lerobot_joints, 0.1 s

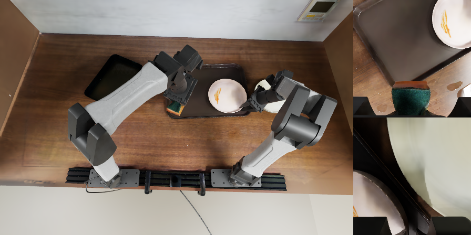R joints -26 111 66 -39 -22 16, 314 -319 19, 25 29 -92, -61 -70 -38, 14. L joints -42 104 96 -64 -2 -15, 270 -10 174, 25 -20 -95, -47 -88 6, 39. Camera -31 1 808, 35 -1 -94, 0 -100 1
{"right_j1.pos": -26.2, "right_j2.pos": 111.3, "right_j3.pos": 66.3, "right_j4.pos": -38.8, "right_j5.pos": -21.8, "right_j6.pos": 15.7, "right_grip.pos": 19, "left_j1.pos": -42.3, "left_j2.pos": 104.3, "left_j3.pos": 96.3, "left_j4.pos": -63.6, "left_j5.pos": -1.5, "left_j6.pos": -14.8, "left_grip.pos": 53}

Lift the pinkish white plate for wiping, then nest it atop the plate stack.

{"right_j1.pos": -26.2, "right_j2.pos": 111.3, "right_j3.pos": 66.3, "right_j4.pos": -38.8, "right_j5.pos": -21.9, "right_j6.pos": 15.7, "right_grip.pos": 0, "left_j1.pos": -43.2, "left_j2.pos": 104.5, "left_j3.pos": 96.5, "left_j4.pos": -63.9, "left_j5.pos": -3.0, "left_j6.pos": -18.2, "left_grip.pos": 48}
